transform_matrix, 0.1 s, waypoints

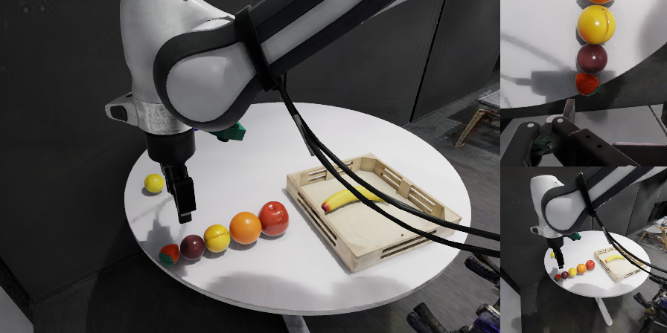R 618 421 172, 6 5 -100, -99 16 -5, 85. Camera 199 536 531, 69 -45 -56, -56 -82 -3
matrix: -0.158 -0.986 0.056 0.618 -0.986 0.161 0.050 0.421 -0.058 -0.047 -0.997 0.172; gripper: 0.085

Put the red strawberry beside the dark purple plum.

matrix: -0.165 -0.985 0.044 0.608 -0.985 0.167 0.037 0.416 -0.044 -0.037 -0.998 0.169
